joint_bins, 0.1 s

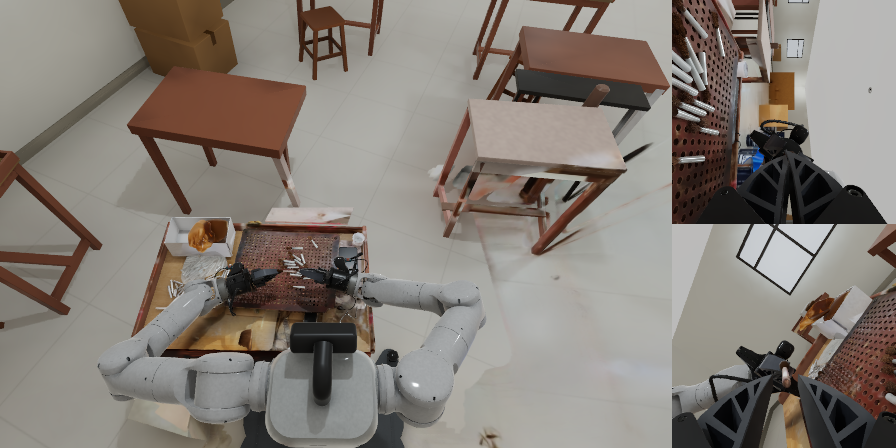R joints -21 -52 -27 -88 125 -13 45, 395 83 174, 21 97 9, 57 -5 -82, 21. L joints 69 -21 -35 -87 -125 42 -46, 397 172 173, 37 -93 1, 1 2 100, 3. Camera -129 -11 1255, 56 -1 -83, 1 -100 2

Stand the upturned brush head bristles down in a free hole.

131 126 128 131 128 136 128 60 128 128 128 128 128 128 128 0
